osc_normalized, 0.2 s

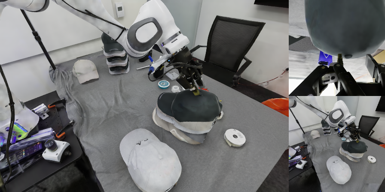R 662 -480 262, 20 -61 -77, 96 28 2, 45. Camera 265 -715 617, 40 63 -67, 81 -58 -6

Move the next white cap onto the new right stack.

[-0.058, 0.063, 0.145, 0.004, 0.012, -0.007, -0.56]
